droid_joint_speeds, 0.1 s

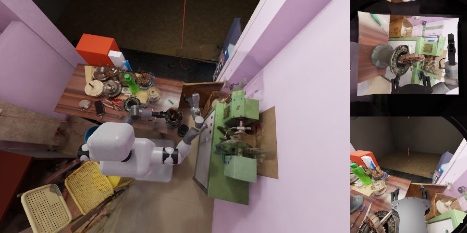R joints -2 9 35 -125 -7 48 55, 463 -345 335, 94 22 -26, 24 -97 2, 72. L joints -13 -4 32 -112 -124 34 79, 315 -167 239, 14 -81 -57, 11 -56 82, 72. Camera -7 -251 1241, 30 1 -95, 5 -100 1

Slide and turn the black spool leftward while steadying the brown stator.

[0.00, 0.00, 0.00, 0.00, 0.00, 0.00, 0.00, 0.05, 0.00, 0.00, 0.00, 0.00, 0.00, 0.00, 0.00, 0.00]
